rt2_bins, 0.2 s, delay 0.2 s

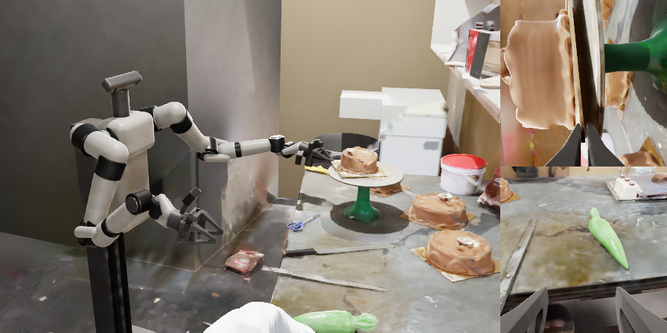R 558 -310 190, 97 10 -23, 10 -99 0, 49. L 659 437 182, 96 -21 -18, -18 4 -98, 4. Base. Camera 1191 -1469 871, -39 85 -34, 91 42 0

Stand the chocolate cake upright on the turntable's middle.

0 128 128 128 128 128 128 113 133 128 128 128 128 129 251 128 128 128
